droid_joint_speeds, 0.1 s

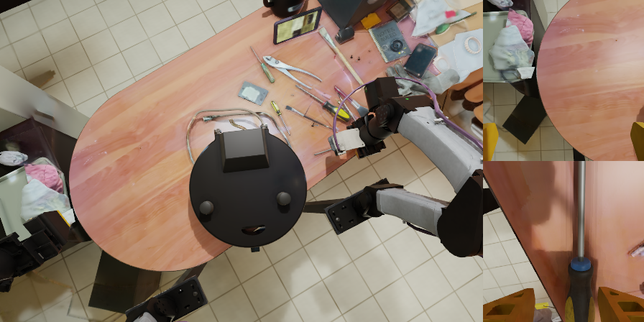R joints -20 76 38 -54 0 -101, 168 -372 39, -4 1 -100, 99 -16 -4, 41. L joints 13 76 98 -83 5 12, 272 358 321, 49 2 -87, 1 -100 -2, 93. Camera 148 10 775, 16 -8 -98, -44 -90 0

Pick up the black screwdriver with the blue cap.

[0.02, 0.02, -0.09, 0.12, 0.00, 0.01, 0.57, 0.00, 0.00, 0.00, 0.00, 0.00, 0.00, 0.00]
